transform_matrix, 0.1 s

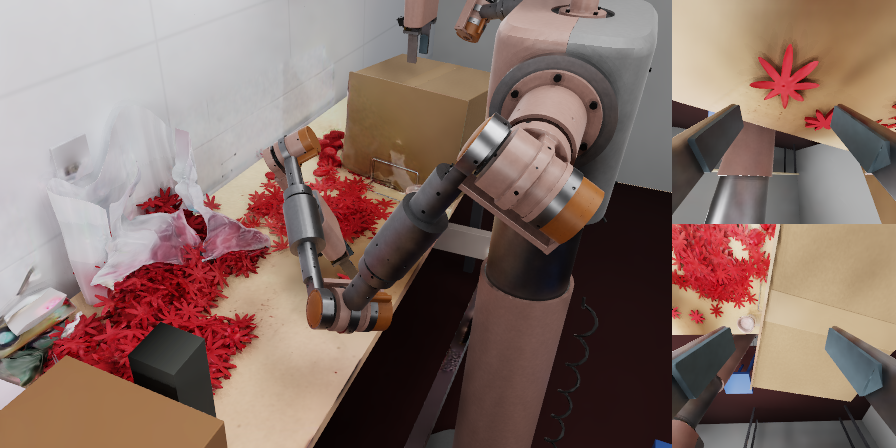R 383 -388 367, 1 0 -100, 0 -100 0, 78. L 344 80 49, -42 -28 -86, 58 -82 -1, 77. Camera -67 999 775, 37 -76 -53, -90 -44 0
right matrix: 1.000 0.004 0.013 0.383 0.004 -1.000 -0.004 -0.388 0.013 0.004 -1.000 0.367; gripper: 0.078
left matrix: 0.700 0.576 -0.421 0.344 0.501 -0.817 -0.285 0.080 -0.509 -0.012 -0.861 0.049; gripper: 0.077

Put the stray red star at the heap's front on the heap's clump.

right matrix: 1.000 0.004 0.012 0.383 0.004 -1.000 -0.004 -0.388 0.012 0.004 -1.000 0.367
left matrix: 0.705 0.574 -0.417 0.346 0.500 -0.819 -0.283 0.082 -0.504 -0.009 -0.864 0.050; gripper: 0.078
